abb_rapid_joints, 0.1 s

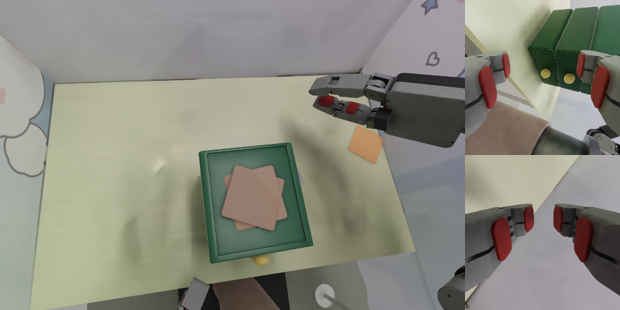R joints -76 102 -102 126 19 -95 55, 540 -182 188, 56 59 -58, 29 52 80, 37. L joints -94 -93 -74 -92 27 147 121, 139 136 91, 75 -50 -44, 36 -24 90, 106. Camera 285 102 629, 26 -14 -95, -11 -99 12
T_ROB_R: MoveAbsJ [-75.8,102.0,-102.3,125.6,19.4,-94.6,55.3], vmax, fine, tool0;
T_ROB_R: g_MoveTo 36.7;
T_ROB_L: MoveAbsJ [-94.0,-93.5,-73.7,-92.3,27.5,147.1,121.4], vmax, fine, tool0;
T_ROB_L: g_MoveTo 106.0;

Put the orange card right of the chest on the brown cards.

T_ROB_R: MoveAbsJ [-77.8,102.2,-103.2,125.4,10.6,-94.8,58.0], vmax, fine, tool0;
T_ROB_R: g_MoveTo 41.3;
T_ROB_L: MoveAbsJ [-93.8,-93.5,-73.7,-92.3,27.6,146.8,121.3], vmax, fine, tool0;
T_ROB_L: g_MoveTo 105.8;
